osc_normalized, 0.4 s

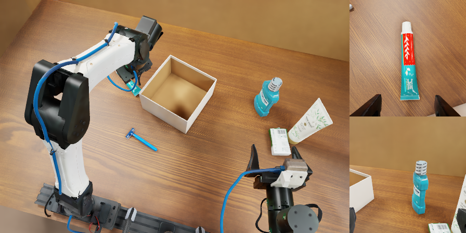R 243 -211 202, 98 19 -4, 19 -98 3, 97. L 425 246 116, 27 37 -89, 81 -59 0, 52. Camera -17 -22 823, 41 11 -90, 27 -96 1

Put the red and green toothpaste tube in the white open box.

[0.000, 0.000, 0.000, 0.000, 0.000, 0.000, -1.00, 0.044, 0.097, -0.138, -0.029, 0.046, -0.002, -0.07]
